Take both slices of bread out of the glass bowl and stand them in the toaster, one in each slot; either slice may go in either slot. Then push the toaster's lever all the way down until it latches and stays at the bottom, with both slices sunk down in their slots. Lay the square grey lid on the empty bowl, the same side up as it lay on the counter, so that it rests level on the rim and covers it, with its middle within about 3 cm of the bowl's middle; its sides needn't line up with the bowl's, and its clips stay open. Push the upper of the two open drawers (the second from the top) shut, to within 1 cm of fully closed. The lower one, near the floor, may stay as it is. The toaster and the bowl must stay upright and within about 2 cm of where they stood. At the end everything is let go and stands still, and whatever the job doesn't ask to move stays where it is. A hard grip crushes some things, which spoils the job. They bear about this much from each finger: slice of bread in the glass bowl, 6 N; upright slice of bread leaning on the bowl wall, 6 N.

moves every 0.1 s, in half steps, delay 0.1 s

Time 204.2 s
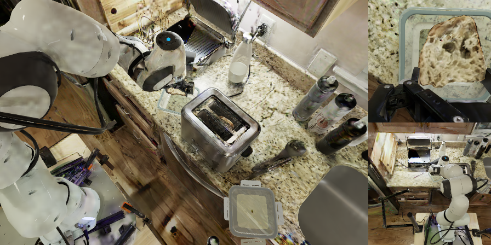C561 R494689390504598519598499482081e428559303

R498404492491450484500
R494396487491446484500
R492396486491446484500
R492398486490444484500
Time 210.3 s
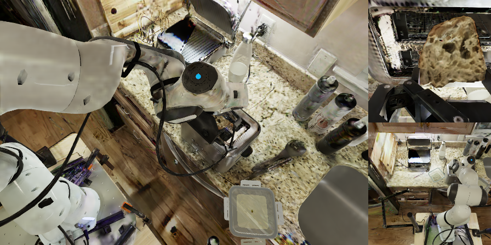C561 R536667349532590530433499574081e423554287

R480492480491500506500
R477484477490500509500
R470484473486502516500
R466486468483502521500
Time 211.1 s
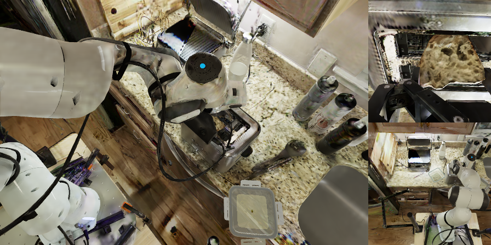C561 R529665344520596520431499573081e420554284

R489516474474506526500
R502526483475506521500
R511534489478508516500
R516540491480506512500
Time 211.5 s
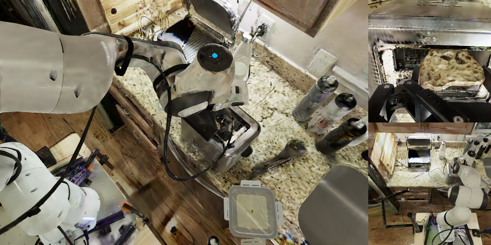C561 R526667343510599513431497572081e422554286

R518538491484506509500
R516534490485506506500
R514530490487506506500
R512528491491506505500
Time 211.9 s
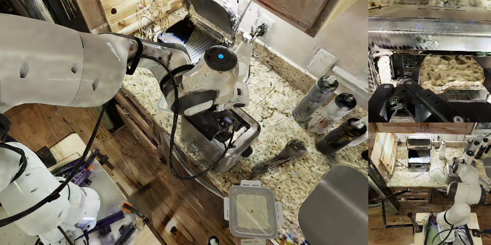C561 R526673343507599509431498572081e426555290

R512528491490506503500
R512528492492506502500
R513526494494506500500
R515526494496506499500
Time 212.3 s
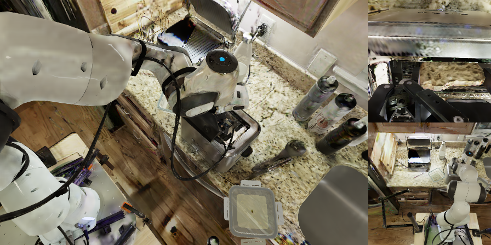C561 R526676342506600508431499572081e427556292

R513526494496506499500
R511526495496506501500
R509526495496506501500
R507520496498506501500
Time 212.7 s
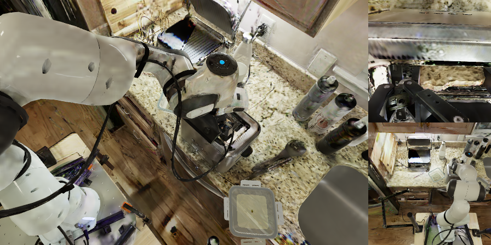C561 R527679342506600507431500573081e429557293

R508514498498506501500
R508510498498506501500
R508506498498506501500
R508506498498506501500
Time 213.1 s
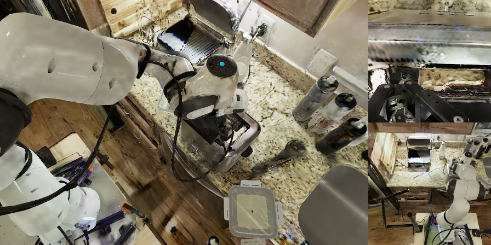C561 R527680342506600506431500573081e429557294

R508506498498506501500
R508506498
R508504498
R506502500
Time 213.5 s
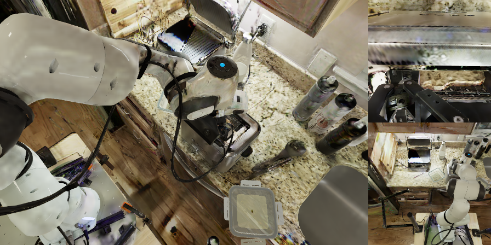C561 R527681342506600506433499574081e430557294

R506498500
R504498501
hold
hold
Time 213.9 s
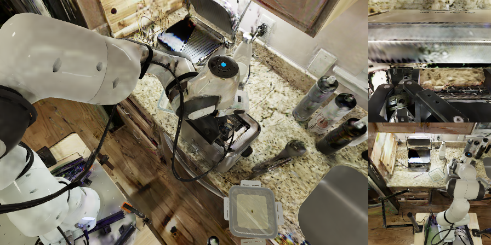C561 R528681342506600506434500575081e430557294

hold
R497500497
R497500497
R497500497
R497500497
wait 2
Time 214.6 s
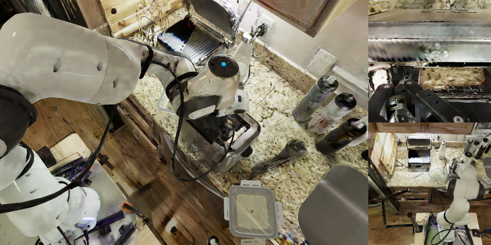C561 R528681342506600506433500574081e430557294

hold
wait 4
R498500499500500500507
R498500499500500500507
R498500499500500500506
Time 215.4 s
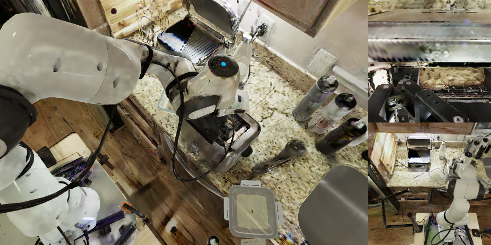C561 R528681342506600505433500575088e430557294

hold
hold
hold
hold
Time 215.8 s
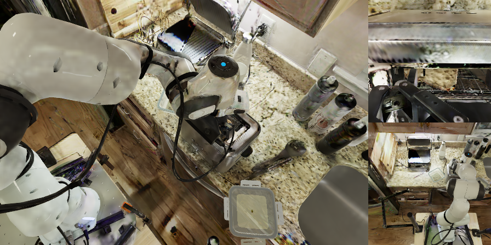C561 R528681342506600505433500575088e430557294

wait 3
R498466501
R499436498499500502500
R498406499
R500388500499500502500
R519392487502498508500
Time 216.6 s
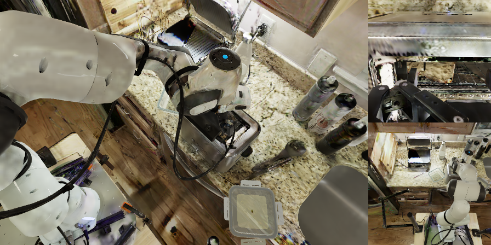C561 R527669341505600504433500574088e427556291

R536406472505498511500
R561444457510498516500
R576478451515496519500
R584504450518496522500
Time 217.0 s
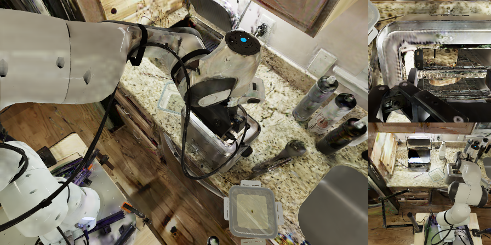C561 R533659333499600508435493575088e428556289

R571516471515494517500
R577522477515494517500
R579522479517492516500
R588520472519494518500
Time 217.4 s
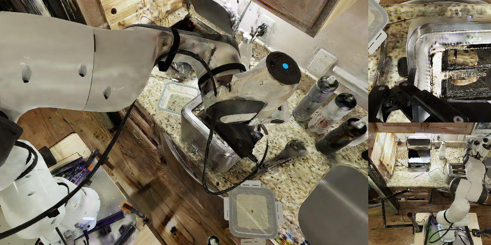C561 R540660326491599513436484575088e434558291

R577516479516494514500
R581518476516494514500
R583518476519492516500
R592518471521492517500
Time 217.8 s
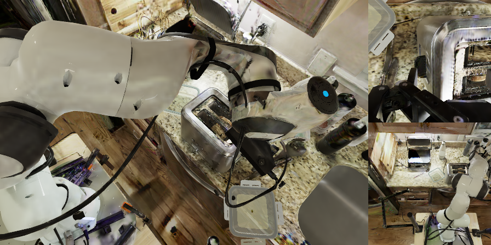C561 R548662319483597519437475574088e445564293

R579518479518492512500
R578536481518492512500
R575554486518492512500
R569556494517492510500
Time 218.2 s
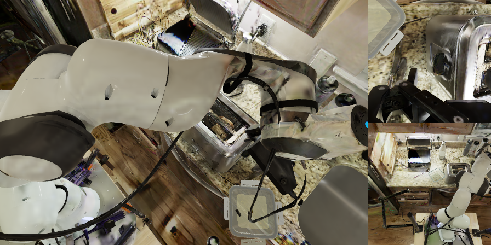C561 R556664311477594524440466572088e456571294

R558576501514494507500
R544592511514494505500
R530572521513492503500
R525574524512494499500
